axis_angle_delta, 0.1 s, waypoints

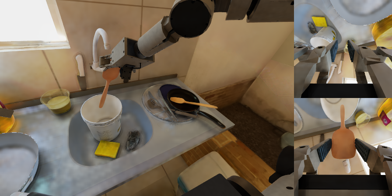R 559 -77 288, 77 25 -59, -8 95 30, 54. L 512 238 219, 45 -29 -85, 47 88 -5, 23. Base. Head -24 39. Camera 159 -19 484, 69 -35 -63, -39 -92 8

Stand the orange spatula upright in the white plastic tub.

right position: 1.5 1.1 -6.2; rotation: -0.77 0.61 0.21 0.5; gripper: 1.3
left position: 0.0 0.0 0.0; rotation: -0.41 0.46 0.79 0.2; gripper: 2.4
base: 0.0 0.0 0.0
head: 0.2 -0.1
